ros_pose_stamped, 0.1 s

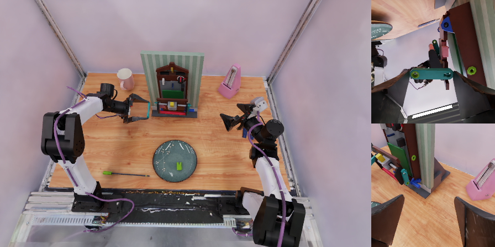R 335 -245 255, 80 59 4, 59 -80 0, 85. L 391 129 155, 18 -83 -53, 94 -2 35, 74. Camera -120 -49 917, 50 -1 -86, 1 -100 2
right_pose: {position: {x: 0.3349, y: -0.2447, z: 0.2548}, orientation: {x: -0.658, y: -0.218, z: -0.685, w: 0.225}}
right_gripper: {position: 0.0847}
left_pose: {position: {x: 0.3912, y: 0.1286, z: 0.1553}, orientation: {x: 0.678, y: 0.551, z: -0.220, w: 0.434}}
left_gripper: {position: 0.0742}

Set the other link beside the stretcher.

right_pose: {position: {x: 0.3349, y: -0.2447, z: 0.2548}, orientation: {x: -0.657, y: -0.218, z: -0.686, w: 0.225}}
right_gripper: {position: 0.0858}
left_pose: {position: {x: 0.3869, y: 0.1190, z: 0.1682}, orientation: {x: 0.674, y: 0.529, z: -0.241, w: 0.457}}
left_gripper: {position: 0.0332}
